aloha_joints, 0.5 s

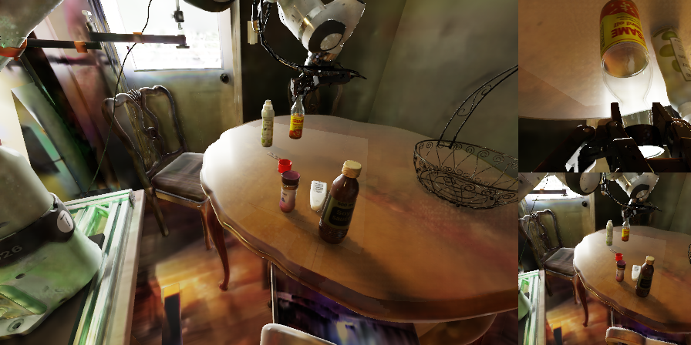R joints 6 54 27 -63 11 123 -80, 712 408 225, -4 54 -84, -100 -8 0, 35. Camera 257 -315 414, 31 78 -55, 93 -36 1
[0.111, 0.935, 0.463, -1.094, 0.200, 2.155, -1.400, 0.40]

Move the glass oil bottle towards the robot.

[-0.025, 0.605, 0.557, -1.667, 0.306, 2.347, -1.511, 0.00]
